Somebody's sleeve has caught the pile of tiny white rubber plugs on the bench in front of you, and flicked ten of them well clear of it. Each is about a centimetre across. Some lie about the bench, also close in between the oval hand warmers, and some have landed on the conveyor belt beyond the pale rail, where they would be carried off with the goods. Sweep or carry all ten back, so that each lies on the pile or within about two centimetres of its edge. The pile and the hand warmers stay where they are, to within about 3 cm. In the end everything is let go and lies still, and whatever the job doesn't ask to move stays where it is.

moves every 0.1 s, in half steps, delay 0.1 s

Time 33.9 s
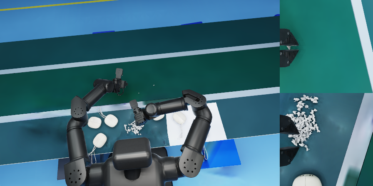C568 R501802313500600500592500539028e578705313 L465807396508590542598500482009e417716302

R520494576508506503500
R520496576508506501500
R521498574508508501500e515506493 L505494480
R523500574508508503500e517510491 L511488461
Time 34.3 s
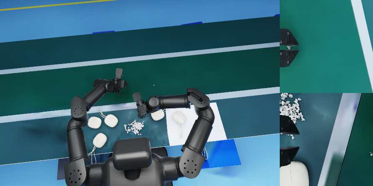C568 R505801327499600505594500535028e581703312 L465807396507590542598501482009e417716302

R523504568508508503500 L522490443496500500492
R523502572510508503500 L529492434492502499492
R521502572508508503500 L529496432490502499492
R523502574508508503500 L523496436490502501492e477518488
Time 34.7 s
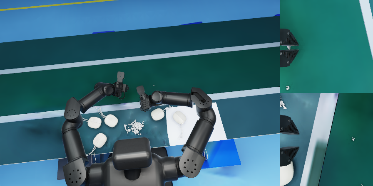C568 R509802341497599510595499531028e583704311 L468804385506592539598501483009e409717300

R523504574510508503500 L525498434490502501492e483520489
R523504572510508503500e502512498 L529500432488500499492
R523506570510508503500e500516498 L525502434488502501492
R521510568508510503500 L523502434488502501492
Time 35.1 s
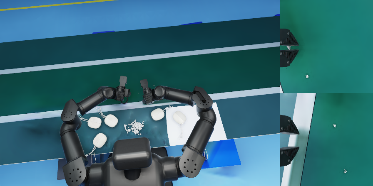C568 R513802356496598517597499526028e583704311 L472804371505595532598501483009e406719298

R523510568508508503500 L523502434486500501492
R523508570508508503500 L523502434486500501492
R523510570508508501500 L523502436488502501492
R523512570508506501500 L523504434488502501492e497524492
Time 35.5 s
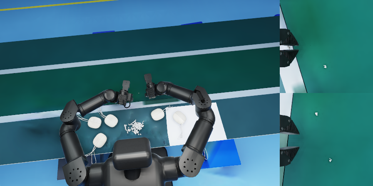C568 R518803370495597523598500520028e581705311 L477804358504597522598500482009e405720297

R521514564506506500500 L521506433488500503492e499524492
R526516562504506500500e477520506 L525508432486500501492
R520516556e475520506 L523506434486502501492
R517514547502504502500 L523508432488502501492
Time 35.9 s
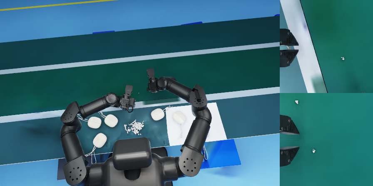C568 R523806384496596527599500516028e576707313 L481804343502599512598500482009e405724296

R511510539 L523510432490500501492
R512510533 L523512430488500501492
R510512529 L521512431490502501492e502494502
R510510525 L521512431492502501492e502488504
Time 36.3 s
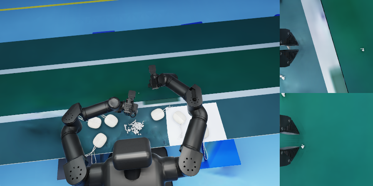C568 R524807391495596528599501516028e572709314 L485806332501600505598500483009e405726295

R509510519 L519510437494502504492
R509508515 L517512439494502502492
R507508513 L516514445
R507508511 L513514453e502490504
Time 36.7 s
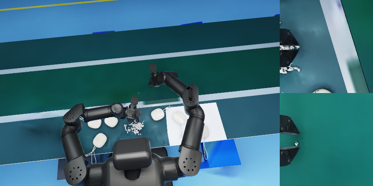C568 R525808395495596528599501515028e568709315 L489807320500600501598500482009e405725296

R505508510 L509516465e503482508
R507510511 L504518474
R505510510 L501514486500500502520
R507510509 L503508492500500500520
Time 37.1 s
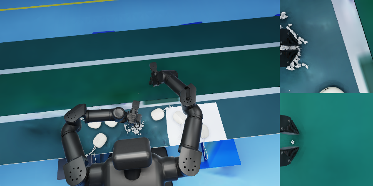C568 R526809397495596528599501515028e565709316 L491810314500600500598500482011e406724297

R504506504 L500498496500500500516e503474510
R504504500 L500490496500500500507e503466512
R502504500 L498482502
R502504500 L498482498
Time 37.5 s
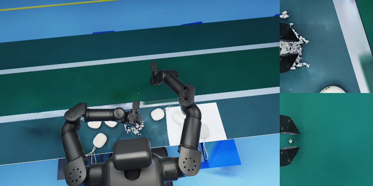C568 R527810398495596528599501515028e564710316 L491809313500600500598500482027e406720298

R502504498 L498484498
R502504498 L500484500e500474506
L500486500e501470508
L498486500
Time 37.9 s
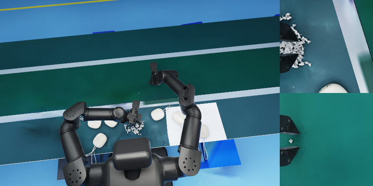C568 R527810398495596528599500515028e563710316 L491806313500600500598500482027e406718298

L500488498
L500494498
hold
hold
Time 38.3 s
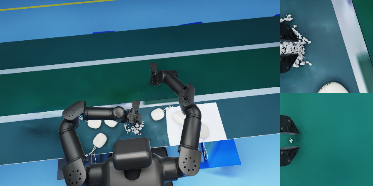C568 R527810398495596528599500515028e564710316 L491804313500600500598500482027e406715299

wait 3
R502512500502500500500 L487496481
R502524500 L475492464500502500500
R500528494 L466494449500506500500
R500520498 L462498443500508500500
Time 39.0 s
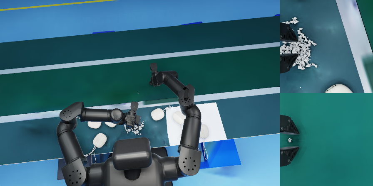C568 R527813398495596529599500515028e564711316 L488803309500600501598500481027e402715297

R500510500500502500472 L460502439498510500500e461484481
R500504500500502500472 L460504439498510500500e463480481
R498504498500500500481 L458506443500510502500
R496504496500500500493 L458508441500510500500
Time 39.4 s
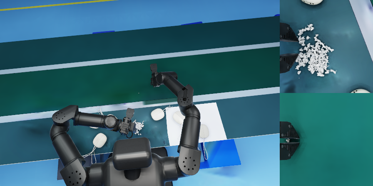C568 R527815398496595530599500515009e563712316 L479803296500600500597500474027e393713292

R496504496500500500493 L458510439500510500500
R498504496498498500493 L461512437498510500500
R498492496 L462514439498510500500
R498482496 L464516441498508500500e472496476
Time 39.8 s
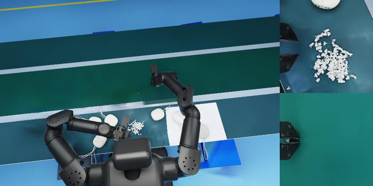C568 R527815398496595530599500515009e563712316 L471805286500600501595500468027e386713287

R498464498 L470514448496508500500e479494480
R498450502 L471512458498506502500
R498464506 L476510466
R498484506 L480510466
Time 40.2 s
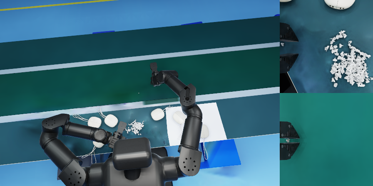C568 R527809398496596529599500515009e565710316 L465807277500600501593500464027e381713282

R498496500 L484510475498502500500
R498496502 L488510477
R498496502 L489508481
R500496502 L491508481
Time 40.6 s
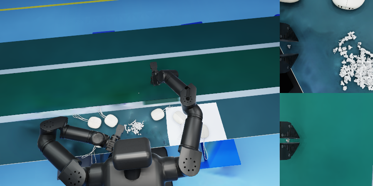C568 R527808398496596529599500516009e565709316 L462809273500600500593500463027e378714279

L493506485e498496500
L493506485e500494500
L493506489
L495506490
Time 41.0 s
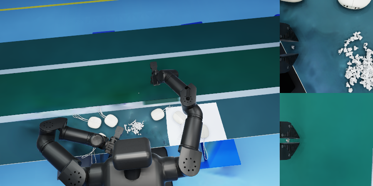C568 R527808398496596529599500515009e565709316 L461810270500600500593500463027e378714278

L495506490
L495508488
L497506490
L498502494
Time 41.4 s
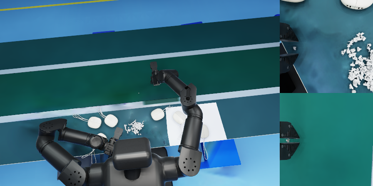C568 R527808398496596529599500515009e566709316 L460811269500600500593500463027e377714277

hold
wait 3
R491494479 L502512498
R485490459 L502524498
R476490444496498502493 L500526498
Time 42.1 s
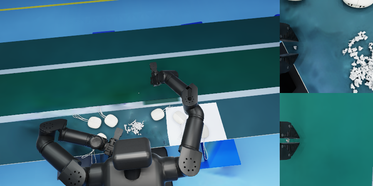C568 R527807395496596529599499515009e568708315 L460813268500600500593500463027e377715277

R474490438494498500493 L498522498
R472492438494496500493 L500514500500502500472
R471494436494496502493 L500508500500502500472
R475496436494496500493 L498504502500500500482
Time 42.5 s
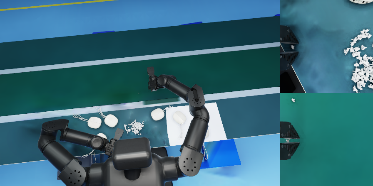C568 R522805383496597525599499516009e575708313 L460816268500600500593500463013e378717278

R475500434492496499493e519518489 L498502500500500502493
R473502432490496499493e515520491 L498502500500500502493
R471502430490496499493 L498502500500500500493
R473502434492496499493 L498492500
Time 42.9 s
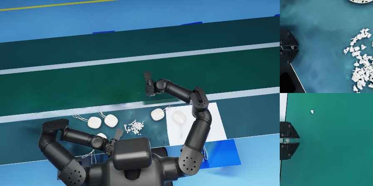C568 R517804369497598520598499519009e579710312 L460816268500600500593500462008e378717278

R473502434492496499493 L498482500
R475504432490496499493 L500464502
R473504432490494499493 L502452504
R475506434490496497493 L504468504
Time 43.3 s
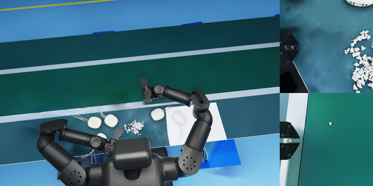C568 R511804356497599513598500522009e581711311 L460812268500600499593500463008e377715277

R475506434490496497493e498524496 L502488504
R473508432492496499493e498526494
R471510430492496501493
R475508432492496499493 Le505492510
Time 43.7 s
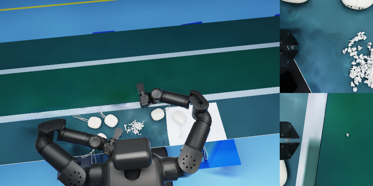C568 R506805343499600508597500524009e580715310 L460809268500600500593500463008e376713277

R475510432492496497493 Le507492511
R473512430492496499493
R475514430492496499493
R479514434494498498493
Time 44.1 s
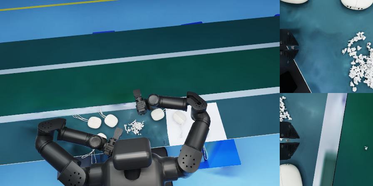C568 R501806330499600503597500526009e579717310 L460809268500600500593500462008e376712277

R477514436496498500493
R480514442
R485514453e488502503
R489518465e485498507
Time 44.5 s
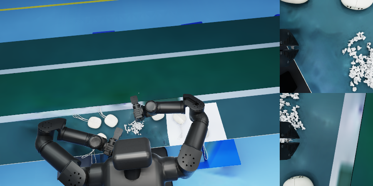C568 R497809317499600500596501527009e577720310 L460809268500600500593500462008e377712278

R492518475
R495514486500498498521
R497508492498498500521
R500498498500500500517 Le505494508
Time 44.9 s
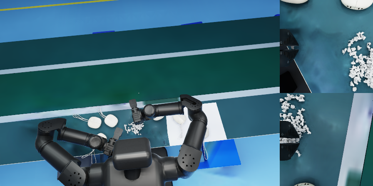C568 R496810314500600500596500528016e576720310 L460809268500600500593500462008e377712278

R502492500500502500507e497480508 Le507494509
R500484500e497472510
R500482504
R498484500
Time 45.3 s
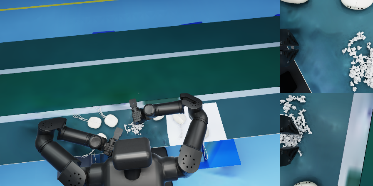C568 R496808314500600500596500527028e576717311 L460809268500600500593500462008e377711278

R500486500
R500486502
R500486502e498476506
R498486500e495474508
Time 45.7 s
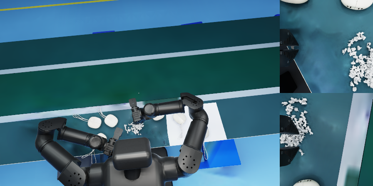C568 R496805314500600500596500527028e576715312 L460809268500600500593500462008e377711278

R500492502
hold
hold
hold
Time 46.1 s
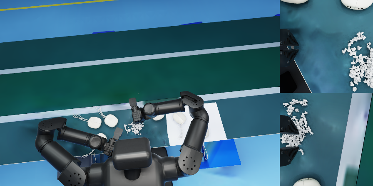C568 R496804314500600500596500527028e575712313 L460809268500600500593500462008e377711278

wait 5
R498496522
R499492546502498500500
R499490570506498500500
R496492576506498502500
R496496578508498503500
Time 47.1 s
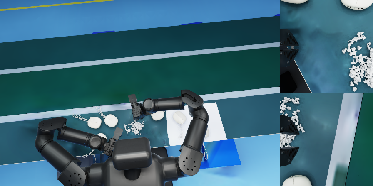C568 R495803324499600502595501530028e574710314 L460809268500600500593500462008e377711279

R498498580508498503500
R498498578508496503500 L515494515
R500500580510496503500 L530486532500498500493
R498502578510496503500 L540486553504496500493
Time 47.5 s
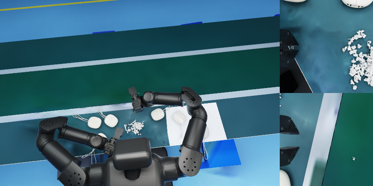C568 R495803338497600506595501532028e571708315 L462808269500600499593499462008e379710281

R500504578510498503500e482510505 L544488559504496500493
R500506576508498501500e480512505 L546492562502494500493
R499510572506496502500 L547496564502494500493
R497512572508496503500 L547498564502494500493
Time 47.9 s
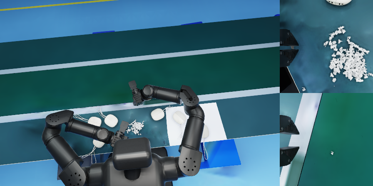C568 R494805354494599513593501537028e566709316 L472806281499600499594500466008e389709290

R501510572508498501500 L546500562502494500493
R501510562 L546502560502494500493
R504510556504500500500 L548504558
R503510546e478510500 L544508555502496498493
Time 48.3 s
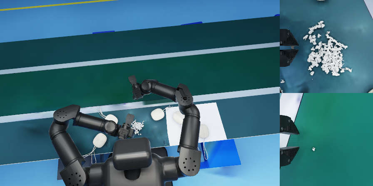C568 R493806366493598516592501538028e561709317 L480806291499600500595501469008e397708295

R503508538504500500500 L542510553500494500493
R498508528 L535512543
R502508524 L531510538
R503508520 L520514528
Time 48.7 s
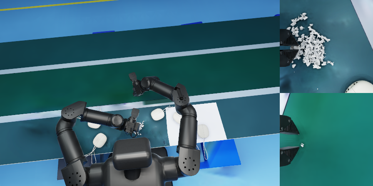C568 R493808374492598518592501538028e556710317 L489808301499600499596501471008e406709300

R505508518 L516518521
R503506514 L507514513500500500521
R505506512 L502508506502500500521e496516498
R505506512 L500498502502500500517e492512495
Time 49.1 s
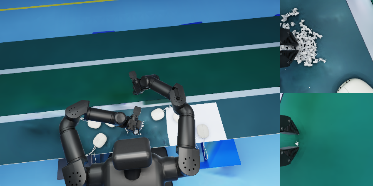C568 R493809376492598518592501538028e553711317 L491810304499600500596501471015e409710301

R505506512 L500490498500500500507
R503506510 L500482500
R504504506 L500480502
R504504504 L500480504
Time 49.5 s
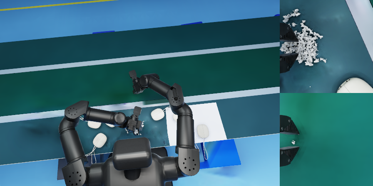C568 R493810378492598518592501538028e550711317 L491809303499600500596501471027e408711300

R504504502 L500482502
R504504502 L498484502
R504504502 L500484502
R504504504 L500486502
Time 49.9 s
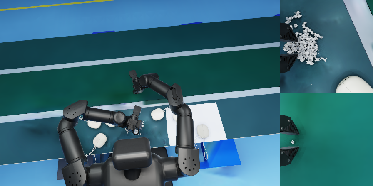C568 R493810379492598518592501538028e549711317 L491805303499600500596501471027e408709300

R504504502 L500492502
R504504500
R504504500
R504502500
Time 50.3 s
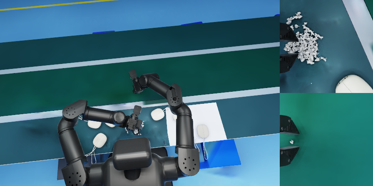C568 R493810379492598518592501538028e549711317 L491804304499600500596501471027e407709300

hold
hold
hold
hold
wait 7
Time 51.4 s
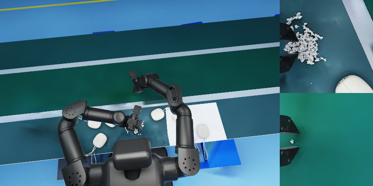C568 R493811379492598518592500538028e549711317 L491804304499600500596501471027e407709300

hold
hold
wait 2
R504512500 L480490499498498500527
R504524500 L458482499498496500527
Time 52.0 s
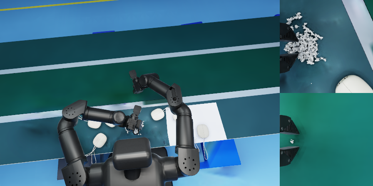C568 R494811379492598518592500538028e549711317 L490804303499600500596501471030e406708300

R502526498 L444476502500494498520
R498520498 L438474499500492500507
R496510500500498500472 L436474497500490500500
R496504500500498500472 L436476497500490500500
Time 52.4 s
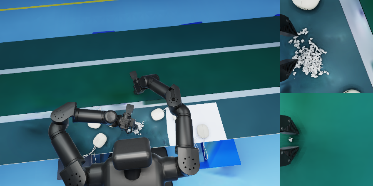C568 R495815379493598518592500538024e548713317 L479799304500600500597500477053e395705294

R496504498500498500481 L434478497500490500500
R496504496500500500492 L434478497500490500500
R496504496500500500492 L436478497500490500500
R496504494498498502492 L440480498500490500500
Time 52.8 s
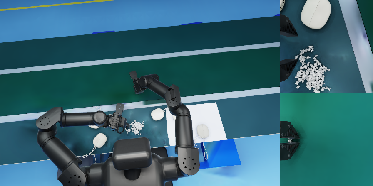C568 R495815380493598519592499538010e548713317 L463793304500600500599500485053e381702284

R496494494 L448482498500492500500
R496482496 L454486499500494500500
R498464498 L462488499
R496454504e516492501 L470492498500496500500
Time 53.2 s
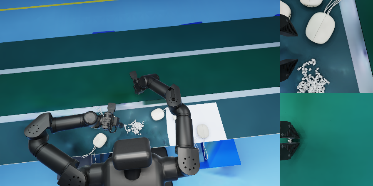C568 R495813379493598517592500539010e548712317 L454790304500600500599500489053e374700276

R496466504e512498501 L484496499
R492486499 L486496497
R496496498 L482496497
R496498500 L480496499
